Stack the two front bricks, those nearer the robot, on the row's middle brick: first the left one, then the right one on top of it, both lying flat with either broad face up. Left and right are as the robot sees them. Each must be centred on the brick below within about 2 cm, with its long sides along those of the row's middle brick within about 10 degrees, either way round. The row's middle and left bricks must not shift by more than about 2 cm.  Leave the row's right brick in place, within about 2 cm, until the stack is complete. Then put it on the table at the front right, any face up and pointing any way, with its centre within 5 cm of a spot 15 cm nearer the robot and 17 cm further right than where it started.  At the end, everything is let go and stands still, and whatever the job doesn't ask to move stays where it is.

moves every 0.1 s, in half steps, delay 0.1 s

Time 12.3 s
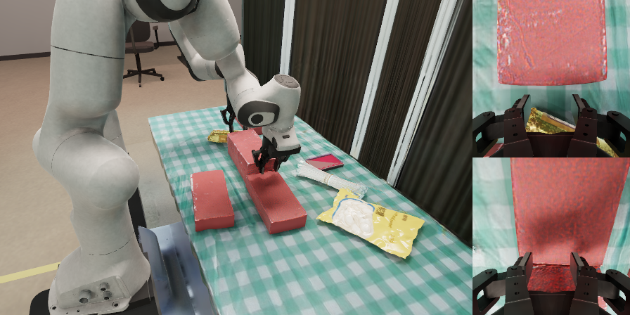C532 R526644459493597522404499473038e457506399 L503643527507596474404499472046e422504498

R386444368501504520492 L419416372502506499500
R373462356501506520500 L407438355502506499500
R371476353500506521500 L402456352502506499500
R369488354501506520500 L402474355503506497500
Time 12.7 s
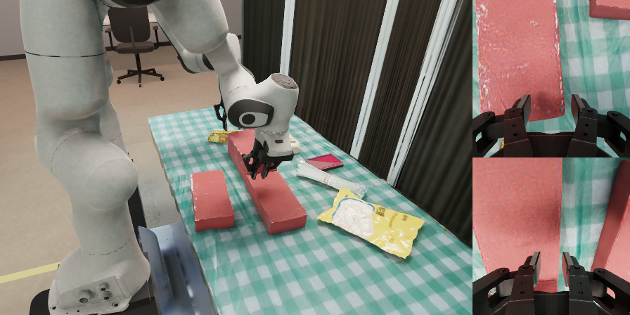C532 R514640442486597521403491477025e449500387 L496633511505596473403498477046e408498494

R370496358501506520500 L404488361505506496500
R374500363503506519500 L408508368506506495500
R377504366503504519500 L412522370508504493500
R391504383505504515500 L423542386506502492500
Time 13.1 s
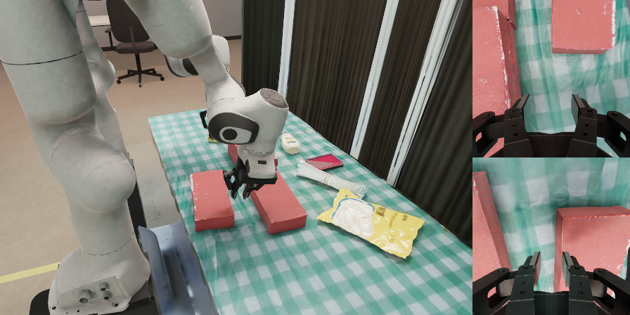C532 R499643421478596519403481483025e441496377 L483632490502596472401497483046e396495490

R404502401506502513500 L434558401505500493500
R430496437507500508500 L454560437503496495500
R452490465507498505500 L470560468503496495500
R468486488507496502500 L486542493503496495500
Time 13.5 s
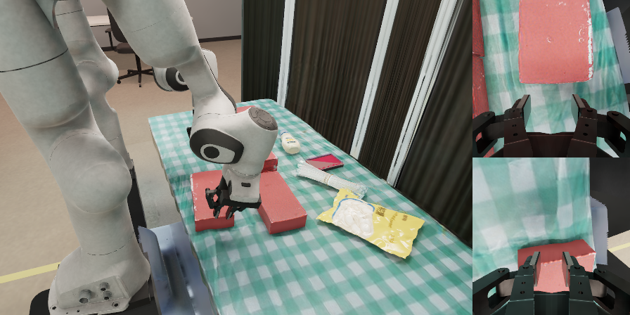C532 R488645406472594519404474487025e436495370 L474639474502596472401497485046e394495487

R479486497507496502500 L497528505505498493500
R483486499507496502500 L499514508506498495500
R484486500507496502500 L502506506505498493500
R484486500507496502500 L501502504503498495500
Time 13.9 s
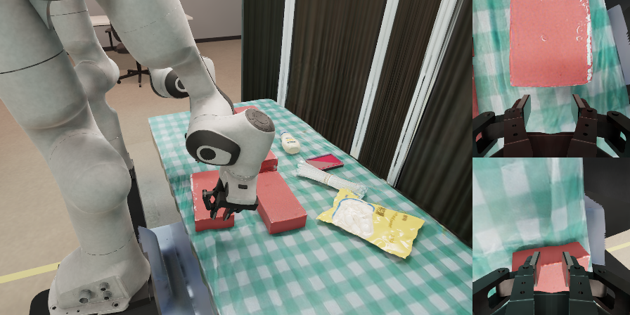C532 R486645405472594519404474487025e434495368 L473643474502596473401498485046e398495486

R486486499507496502500 L503502503503498495500
R487488498506496500500 L498502504
R492492499 L495504504
R493494501 L495502504
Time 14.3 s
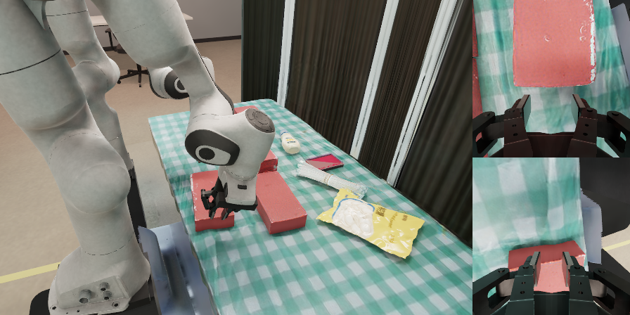C532 R485644405471593521405474485025e433495367 L474643474504596474401500485046e398495486

R497498503 L497500503
hold
hold
R500504500
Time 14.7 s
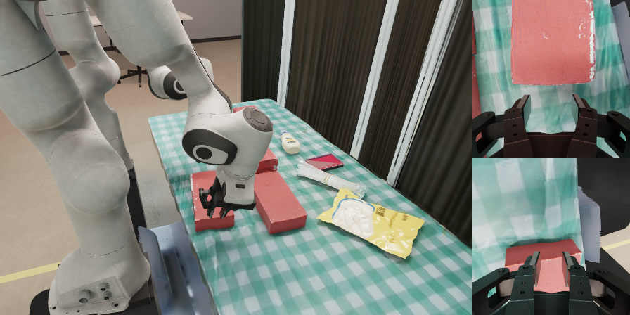C532 R484643405471593522405475484025e431494366 L473644474504597474401500484046e398495486

R502504499
R502504499
R502504499
R502504499
R502504499
R502504499
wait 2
R504502502
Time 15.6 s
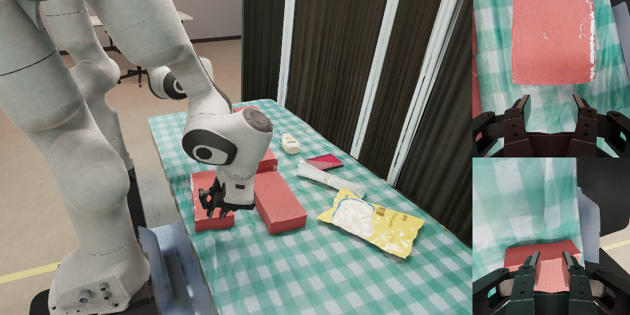C532 R484643405471593521405474484025e431494366 L473644474504597474401500484046e398495486

R504500502
R505500503
R505498503
R507514505 L502516499
R507530508 L504532499
R504546507 L504548499
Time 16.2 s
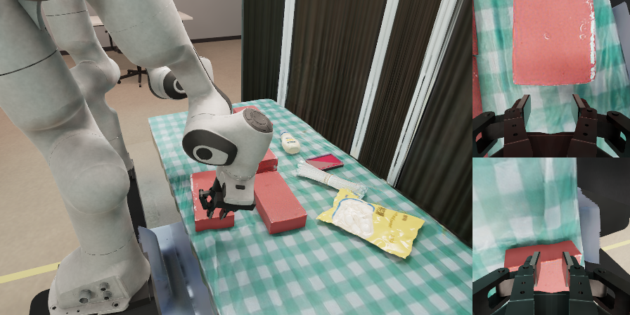C532 R484644405471593521405474485025e433495367 L473644474505596474401501485046e399495486

R501558507 L507562502
R501564507 L510570505
R502564506 L514574504
R505558509 L514568498
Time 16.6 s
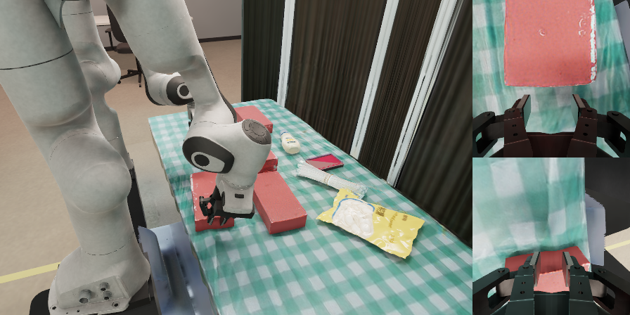C532 R484651405471593522404474485025e440495373 L472649474505596473401501484046e405497485

R505550512 L516560494
R502534524 L516546481
R500522534 L518532472
R496510541 L517522464
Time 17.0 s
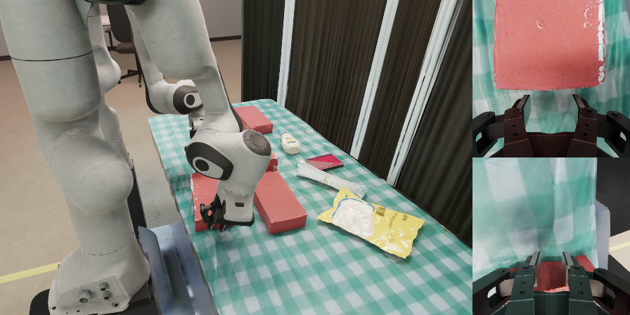C532 R484657406471593521405473485025e447498380 L473656472504596473401500485046e413499482

R494504545 L514518461
R493502538 L511516467
R493500538 L508514464
R492496536 L507512462
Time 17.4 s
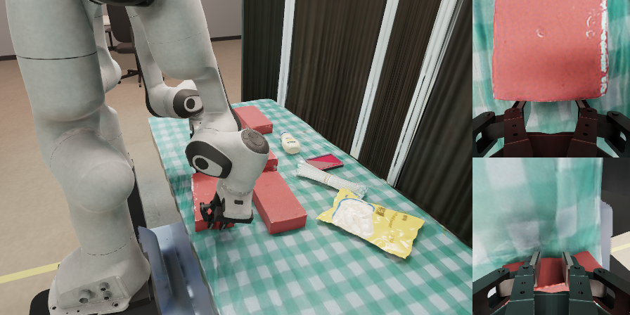C532 R483658409471594520405474485025e448498382 L473657471505597475401501485046e415500481

R493494535 L507508462
R490482535 L506496461
R490470535 L504484462
R489438533 L503452461
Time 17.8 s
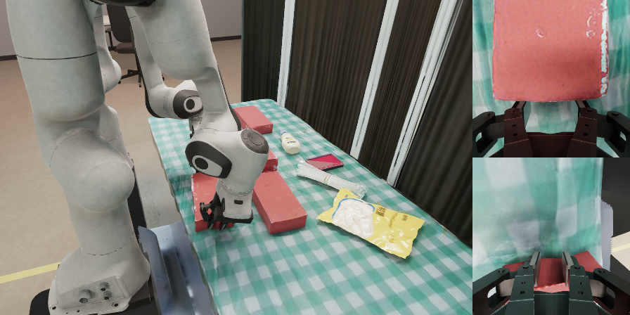C532 R483658409471594520405474485025e448498382 L473657471505597476401501484046e415500481

R486406533 L500420460
R483372533506502500500 L497388460
R479348531508504501500 L492366460491500502500
R476340531511504501500 L489358457491500502500
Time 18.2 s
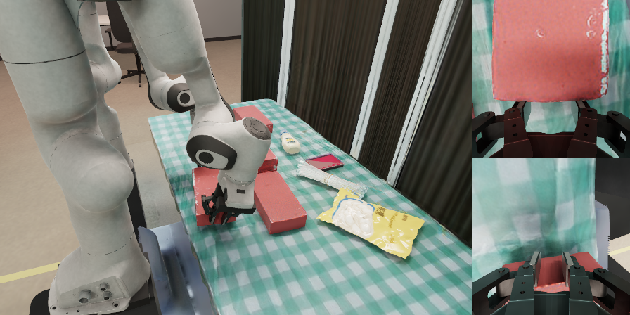C532 R485651409471594517405474485025e441496376 L475649471505597478401502485046e406497483

R474342531510502499500 L488358458493500504500
R472368532509502498500 L486382459494500502500
R471394533507502499500 L483406459
R469428532 L483442459
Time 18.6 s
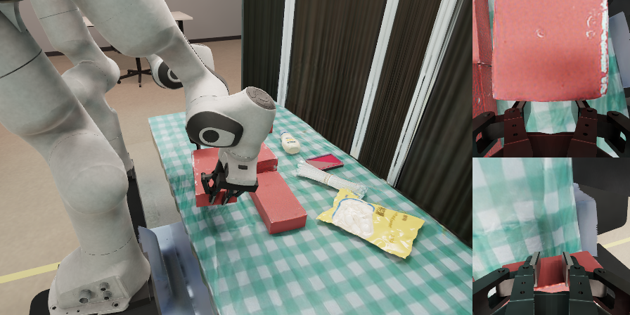C532 R486633409471594520405474485025e423495362 L476632471507597475401503485046e386494487

R469456532 L483468459500500506500
R469472532 L485484458499500508500
R472480532 L488492458499500508500
R474482531 L490492458499500508500
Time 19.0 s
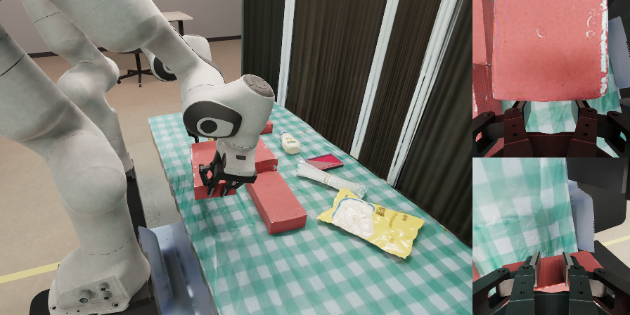C532 R485628409472594521404474485025e417496358 L475627471507596475401504484046e379495488

R475480532 L492492460499500508500
R476480531 L492492460501500507500
R478480532 L493490458500500506500
R484480543 L498490470500500506500
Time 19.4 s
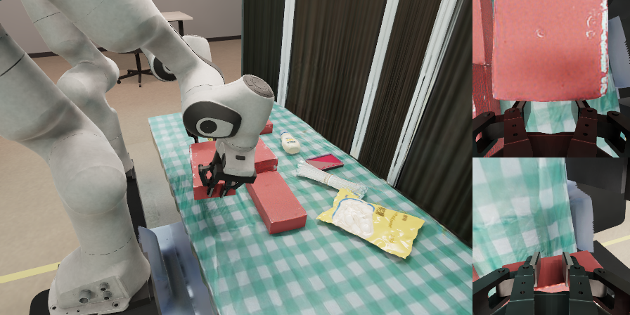C532 R485628409472594520405474485025e417496358 L474627471507597475401503484046e379495488

R492480555503498500500 L504490480498500507500
R512480582 L521492509498498507500
R530480609504494502500 L536492532498496507500
R551482636504494502500 L552492561498494507500
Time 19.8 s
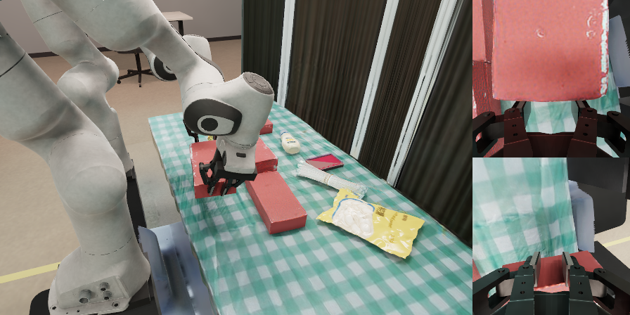C532 R486627411472594520404475484025e418495359 L475627473507597475402503483046e379494488

R562490652504492505500 L565496576498494507500
R570496661504492505500 L573500585498494507500
R574500666502492506500 L577504589499494508500
R573504664502492506500 L578506588499494508500
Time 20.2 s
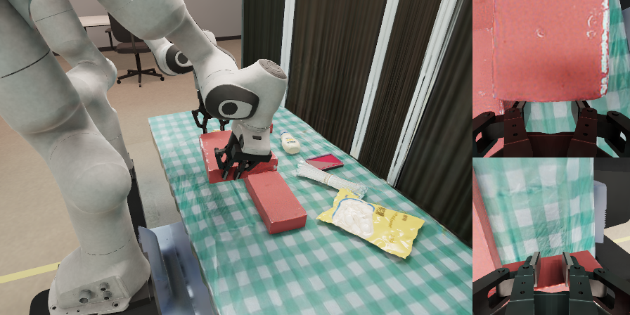C532 R496625426472594519405476480025e429495368 L482626487510596475403504478046e384494489

R570504661502492506500 L577508587499494508500
R564502654502492506500 L573508579498496510500
R558498648504494507500 L568510573498496510500
R551496639504494507500 L563512564498496510500
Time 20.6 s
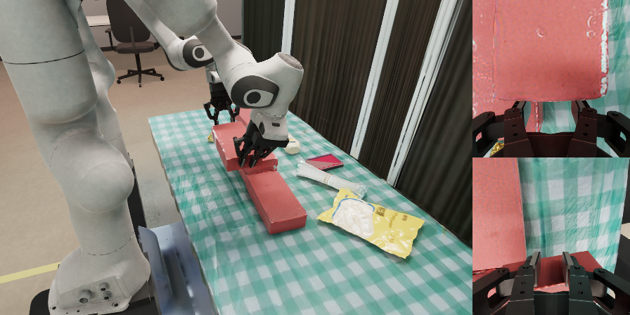C532 R508626443472595517406477475025e443497380 L491626503511597476404504473046e394495492

R545494632504496507500 L561514558497496508500
R539496622504496507500 L556518550497498508500
R534498616504498507500 L551520544497498508500
R526506604504498507500 L547528533495498507500
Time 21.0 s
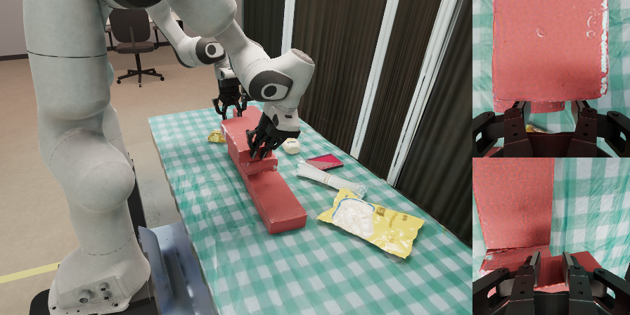C532 R517627455471595516407477472025e452501390 L498626515511597477405504470046e403496494

R520512596504498507500 L542534524495498507500
R509518582504500507500 L533540511492500507500
R502520570504500507500 L528544499492500507500
R494516558504502505500 L522540489493502504500
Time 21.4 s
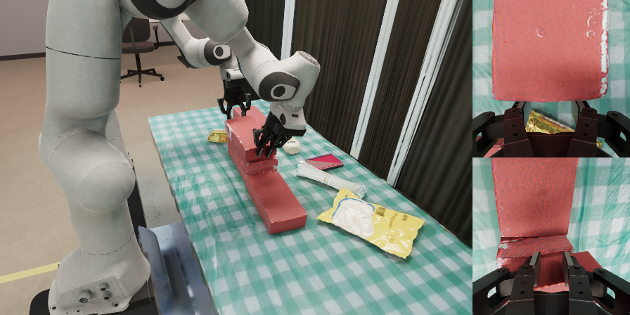C532 R521631463470594515408476470025e458506396 L502630522510597478405503469046e410499495

R491510550504502505500 L518536482493502504500
R491500548505502503500 L519526479494502502500
R491490548507502502500 L517518477
R491486548507502502500 L517512477
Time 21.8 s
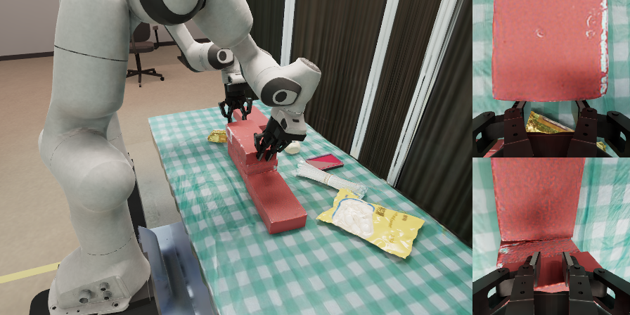C532 R522635464469594513408474470025e461508399 L502634523508597477405501469046e414500496

R491484548507502502500 L517510477
R489484546507502502500 L517508477
R489484546507502502500 L516510476
R489484546507502502500 L514510477
R489484546507502502500 L514510477
R495486531507502502500 L511506491
R500488516507502502500 L505500506
R504486502507502502500 L501498520
R508484485507502502500 L496494532
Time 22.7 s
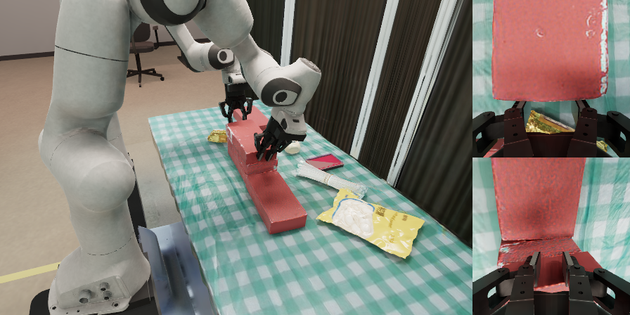C532 R522635464469594514408474471025e461508399 L502634524509597477405501470046e415500496

R512466471507500499500 L496468532
R513448460506500498500 L495442528
R513438441506502495520 L506418492
R507436425506502492520 L515404456
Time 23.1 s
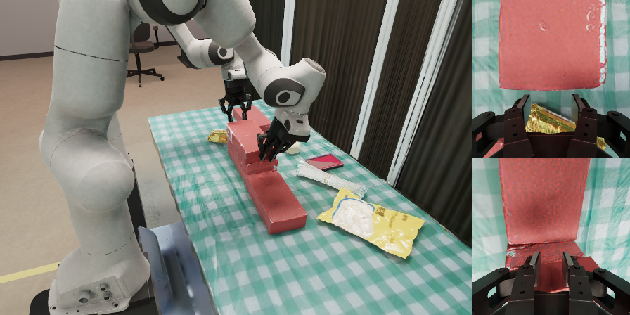C532 R525634461469594516408475471027e461507397 L502630527509597476405502470046e413500496

R503454405506500489517 L527416406500502503500
R501474391507500486509 L537434368
R505498383507500483500 L543462342502502506500
R508514380506502482500 L542482332501502507500
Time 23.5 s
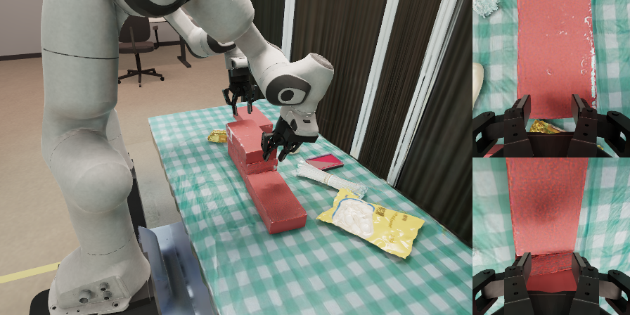C532 R529629450474595519406480472045e458504391 L508617513511596474404503472046e406497494

R506526381506502482500 L542498334501502507500
R507532386507502481500 L547504343502500506500
R508534390507502481500 L555512350
R509536394509502479500 L562520351504498502500
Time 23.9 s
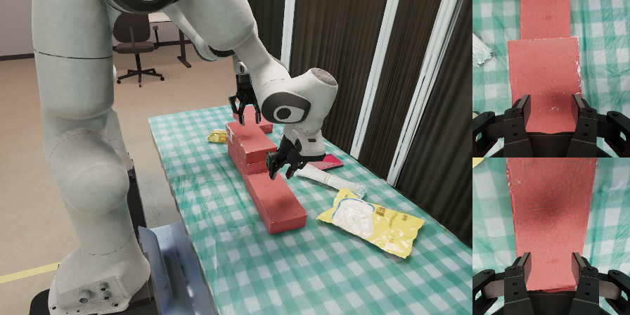C532 R532635433482596520404488473045e457502386 L513615486507596473403500475046e406497489

R509534403507502481500 L563532364
R508532411508502482500 L562542378
R503522436507502486500 L552550416
R502514456505500490500 L544554447503496503500
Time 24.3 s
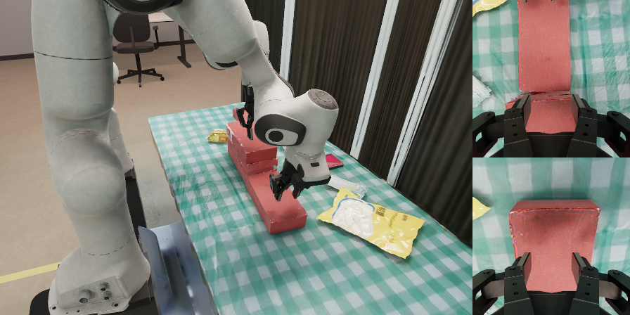C532 R535642419490597523403496475045e458502384 L518617463507596474403501476046e411499485

R499504477503500492500 L534544478
R498500491503500495500 L529530496
R497496497 L524516503
R497496497 L522508505
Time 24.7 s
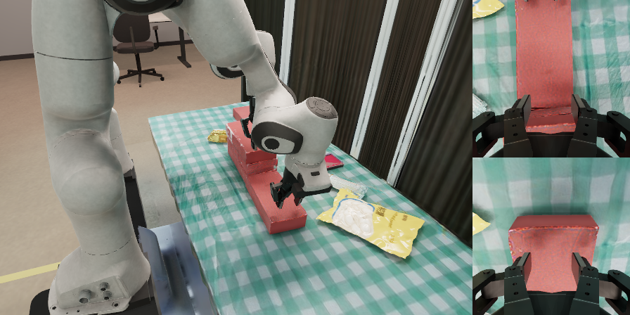C532 R535644415492597524403498475045e458502383 L521622458506596474403499477046e417501483

R497496497 L517506504
R497496497 L510506505
R497496497 L505506506
R496496498 L500504506
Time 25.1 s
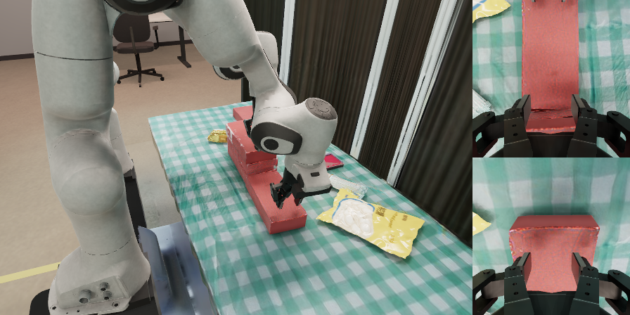C532 R535644415493597525403499475045e458502383 L523623458506596474403500475046e419502483

R497494500 L498502504
R497494500
R498492501
R497494503 L497498497
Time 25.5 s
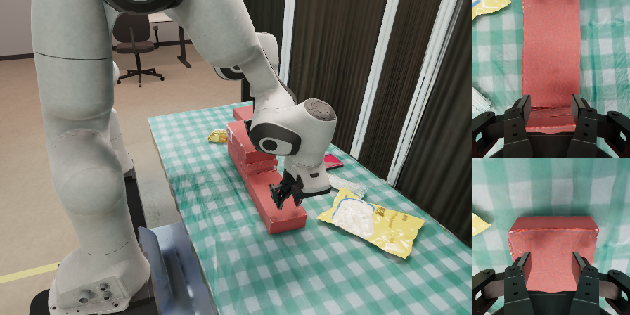C532 R535644414493597525403500475045e458502383 L524623459506597475403499475046e419502483

R497496503
hold
hold
hold
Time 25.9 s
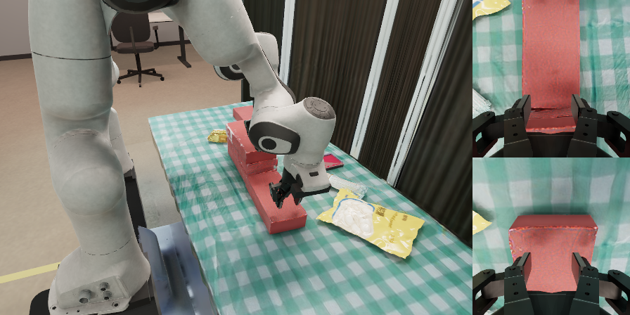C532 R535643415494597525403500475045e457501382 L524623458506597475403500475046e419502483

hold
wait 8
R507520502 L507498499
R514538504 L516500497
R514552504 L516500497
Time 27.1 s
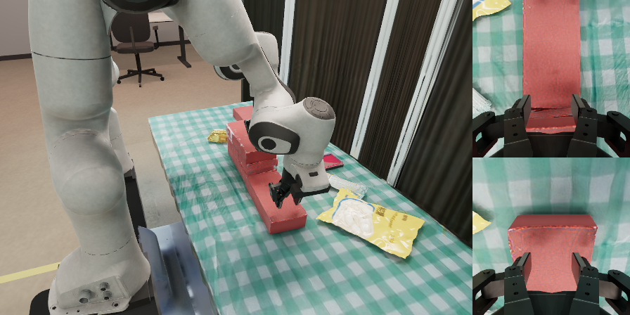C532 R535643415494596526403500476045e457502383 L524623458506597475403500475046e419502483

R517562504 L515500495
R518556506 L512504495
R518546506 L510506497
R520532501 L511506491
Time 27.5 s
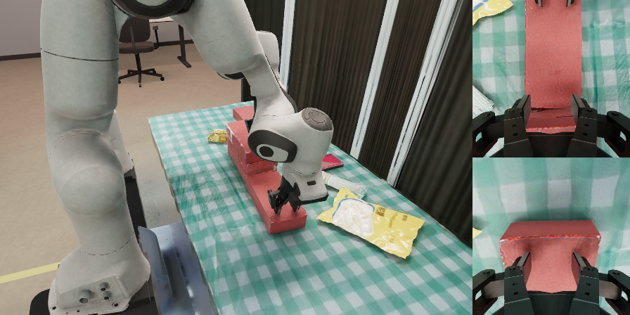C532 R534650414493597525403499476045e461504385 L524622458507597475403500475046e419502483

R522522495 L511506485
R523516480 L513506473
R525516468 L516506460
R528516450 L518508447
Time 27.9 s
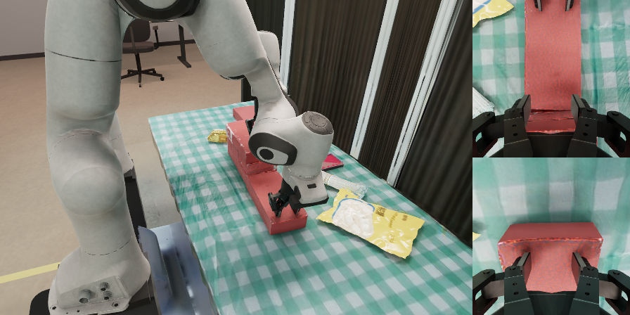C532 R535651414493596525403500476045e463505386 L525622457507597475403500474046e420502483

R529516436 L520508438
R527518424 L522510431
R524518421 L524510429
R516518439 L521510448
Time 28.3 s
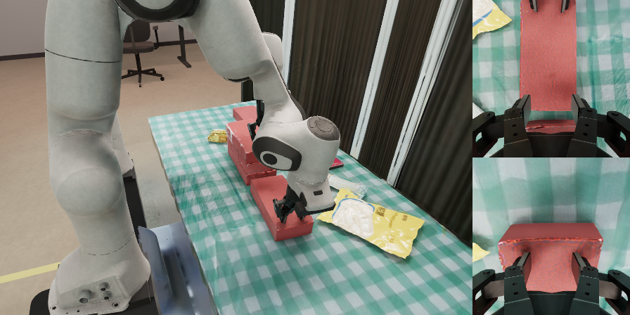C532 R538651406495597526403501477045e463505384 L526622449506597475403500475046e421503481

R514518446498496504500 L521510453
R512518453498494504500 L520510459
R512518456498494504500 L520510459
R510518462498494504500 L518510469
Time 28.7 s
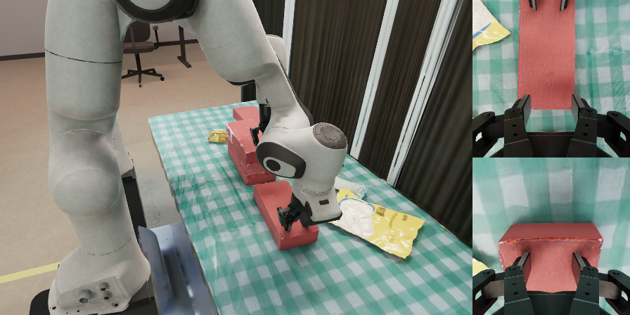C532 R539651399496597526403502478045e464505382 L527622442506597475403500475046e423504479

R511518464498494504500 L516510470
R511518467498494504500 L515510474
R511516467498494504500 L515508474
R510516465498494504500 L515508474
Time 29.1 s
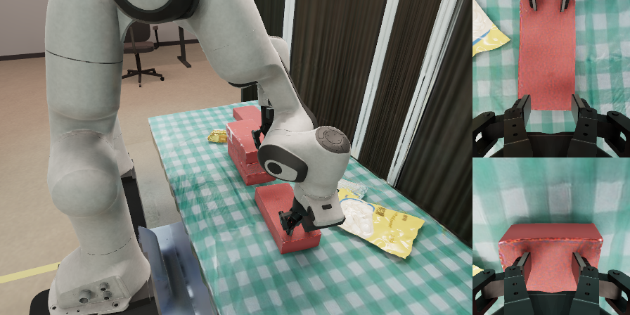C532 R540651396496597526403502478045e465505381 L528622439506597475403499475046e424505478

R509516468498494504500 L514508477
R509516468498494504500 L514510477
R509516468498494504500 L514510477
R509516474500492506500 L513510481
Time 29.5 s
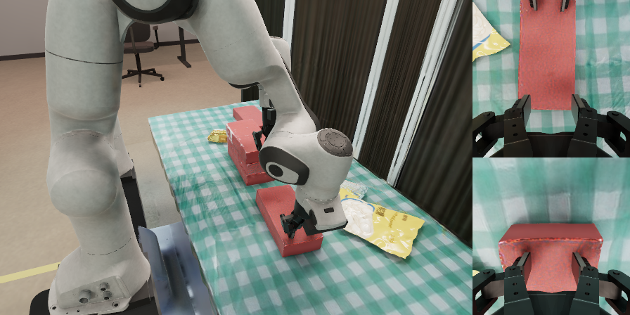C532 R540651393497597526402503478045e465505380 L529622436506597475403500475046e425505478

R507516478498492507500 L513510484
R508518482497494505500 L511508488
R507516483497494505500 L511508491
R507516486498494504500 L511508491
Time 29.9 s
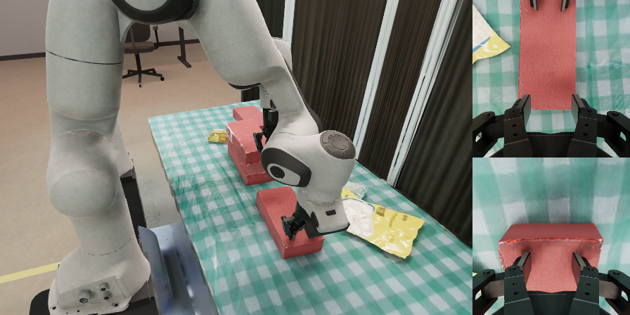C532 R541651392496596526403502478045e465505380 L529622435506597475403499475046e425505477

R507516486498494504500 L509508492
R507516486498494504500 L509508492
R505516488 L506506495
R504516489 L504504499
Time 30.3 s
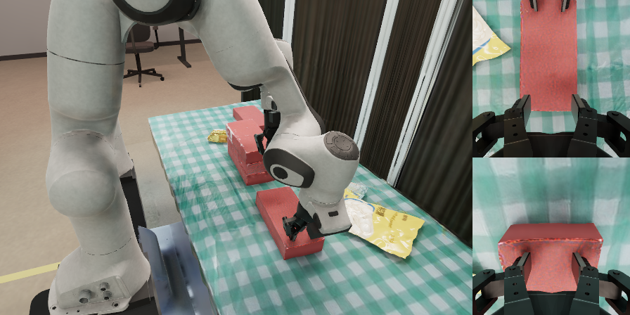C532 R541651392494596526403501476045e466505379 L530623434506597475403499475046e426506477

R504514489
R502514490 L501498504
R502514490 L500498503
R503514492
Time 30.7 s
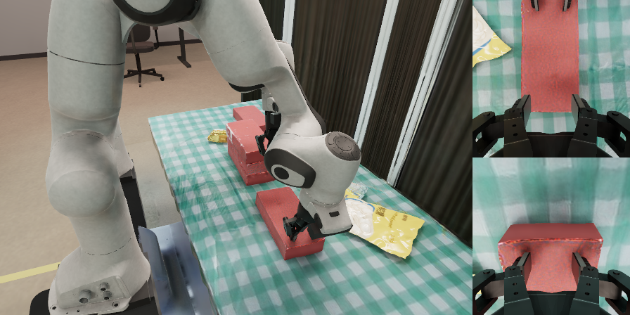C532 R541651391494596526403501476045e466505379 L531623434506597475403500475046e427506477

R503514492
R502514490 L497498500
R502514490
R502514490
R502514490
R502514490
R502514490
R503514492
R503514492
R503514492
R503514492
R502514490
R502500490
R503486492
R503468492
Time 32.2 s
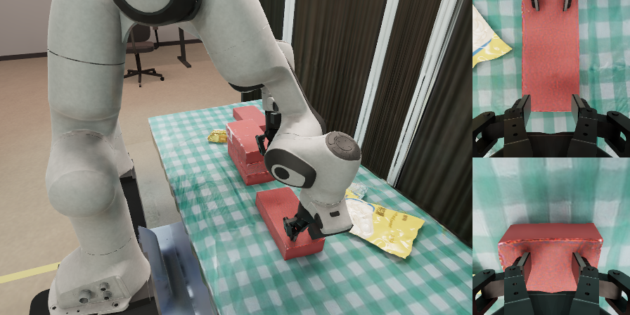C532 R541651391494596526403501475045e466505379 L531623434506597475403500475046e427506476

R502448493
R501450489 L494516511503502500500
R502454487 L491534523
R505464475 L486562541506500500500
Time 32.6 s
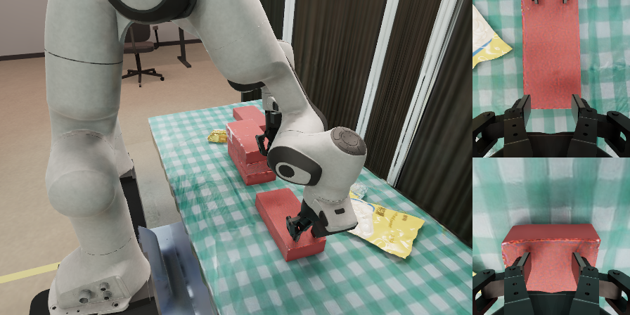C532 R542648389493597524404500473045e465504378 L530624434506597475403500475046e427506477

R507472465 L484588556508500501500
R510476460 L486600560508500501500
R513478460 L488604560508502501500
R511480470 L494586548506502500500
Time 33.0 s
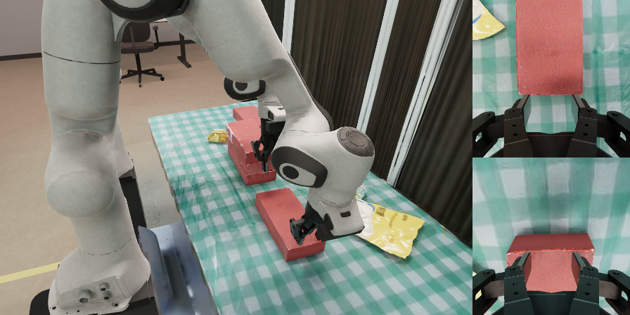C532 R544646383493597524403500475045e464504377 L527633441505598479404499474046e429508477

R509482479 L497568537
R505486490 L503542521
R502488499 L505524512
R500488503 L507514505
